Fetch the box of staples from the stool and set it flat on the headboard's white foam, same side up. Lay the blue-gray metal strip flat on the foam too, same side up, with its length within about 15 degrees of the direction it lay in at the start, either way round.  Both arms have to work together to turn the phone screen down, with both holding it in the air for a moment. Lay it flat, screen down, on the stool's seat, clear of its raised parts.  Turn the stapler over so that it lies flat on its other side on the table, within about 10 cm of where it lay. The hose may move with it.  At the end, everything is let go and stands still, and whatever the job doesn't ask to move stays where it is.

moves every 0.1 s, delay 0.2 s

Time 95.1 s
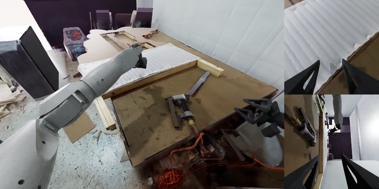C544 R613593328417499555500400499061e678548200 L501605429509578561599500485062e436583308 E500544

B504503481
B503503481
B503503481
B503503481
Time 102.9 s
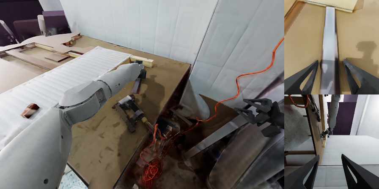C544 R609592331416499554500400499061e676548205 L495635444508579561599500487070e446580312 E500544

L500508499
L500507499
L500507499
L500507498
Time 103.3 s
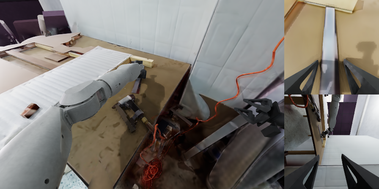C544 R609592331416499554500400499061e676548205 L495636444508579561599500487070e447579312 E500544

L500507498
L500507498
L500507498
L500506498
L500506499
L500506499
L500505499
L500505498
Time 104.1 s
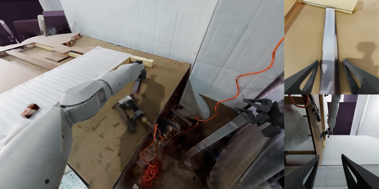C544 R609592331416499554500400499061e676548205 L495636444508578562599500487070e447579312 E500544

L499505498
L499505498
L501505498
L501504498
L501504498
L501504498
L501505498499500500460
L500504499500500500460
L503504498499501499460
L505503496499501499460
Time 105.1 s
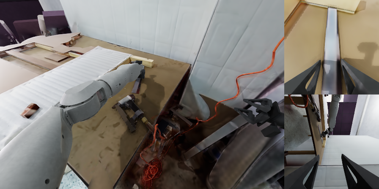C544 R609592331416499554500400499061e676548205 L493636445506578562599501488051e447579312 E500544

L505501497499501499460
L504502497499501499460
L504502498
L504502498
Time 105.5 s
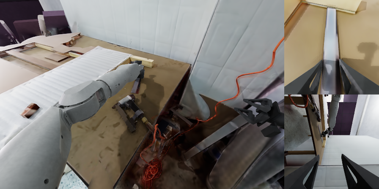C544 R609592331416499554500400499061e676548205 L493636445506578562599501488046e446580312 E500544

L504502498
L505502498
L504502498
L504502498
L504502498
L503502498
L503502499
L503502499
L503502499
L503502499
L503502499
L502502499
L502502499
L502500498
L501498497
L500491495
L496484495
L494472498
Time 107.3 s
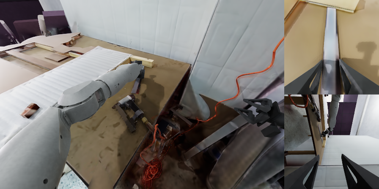C544 R609592331416499554500400499061e676548205 L494635442508579560599500487046e444579311 E500544

L491461503503498501490
L488452508504497502490
L488444511506498501490e486474504
L490447513507498500490e488473505
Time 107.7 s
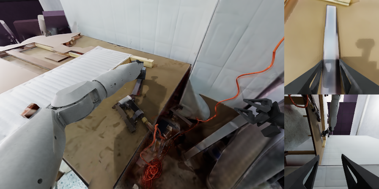C544 R609592331416499554500400499061e676548205 L496633437509582556599499485046e440579311 E500544

L489453514507497501490
L489468514506497502490
L490479511505497501490
L492483510505498501490
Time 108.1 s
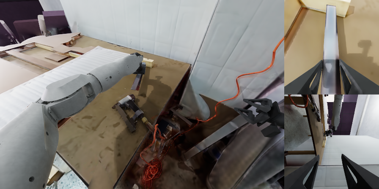C544 R609592331416499554500400499061e676548205 L495622437509581557599499485046e437573312 E500544

L492483511505498501490
L491483511505497501490
L491483511505497501490
L493485509504498501490
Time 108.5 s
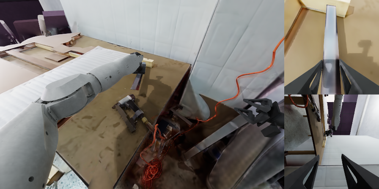C544 R609592331416499554500400499061e676548205 L496622437509581557599499485046e437572312 E500544

L495489506
L498495503
hold
L499503500
